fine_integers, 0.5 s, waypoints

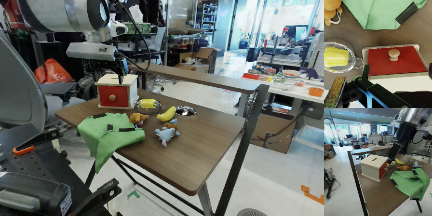R 577 257 126, 24 21 -95, -62 78 2, 88. Camera 239 -348 323, 66 64 -40, 71 -71 3
57725,25721,12639,-9335,26754,1779,8815

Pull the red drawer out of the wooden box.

57449,26285,13138,-9548,26520,1723,8858
